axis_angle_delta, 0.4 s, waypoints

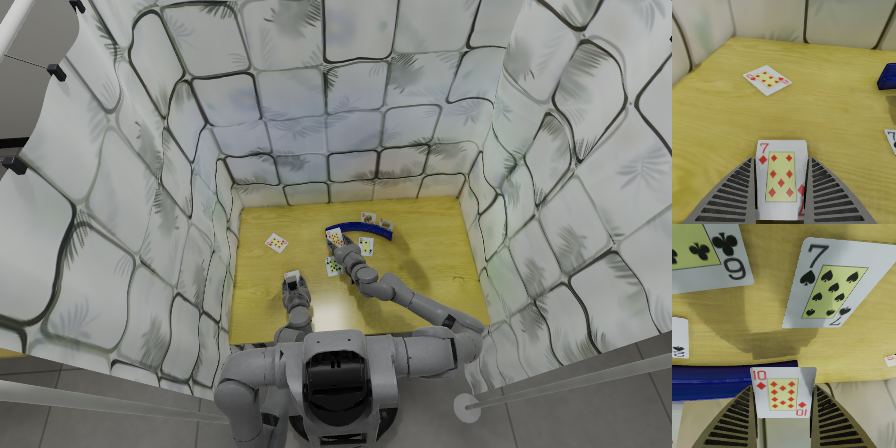R 559 -22 61, 79 29 -54, -28 95 10, 61. L 405 160 29, 72 16 -67, 21 -98 0, 53. Camera -147 -12 1447, 49 -1 -87, -6 -100 -3

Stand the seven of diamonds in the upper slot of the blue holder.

right position: -1.2 -1.8 1.9; rotation: 0.83 -0.48 0.30 16.1; gripper: 4.9
left position: -0.1 0.0 0.9; rotation: -0.14 -0.61 0.78 0.4; gripper: 4.6
